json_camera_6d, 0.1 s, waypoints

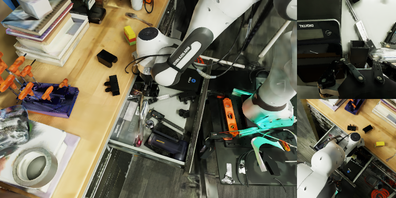R 1 -47 971, 1 51 86, -24 84 -49, 57. Camera 1037, 0 -51 -86
{"arm": {"position": [0.001, -0.047, 0.971], "rotation": [0.971, 0.203, -0.128, -0.239, 0.836, -0.493], "gripper": 0.057}}

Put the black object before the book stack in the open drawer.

{"arm": {"position": [0.002, -0.077, 0.919], "rotation": [0.970, 0.203, -0.130, -0.241, 0.836, -0.492], "gripper": 0.060}}
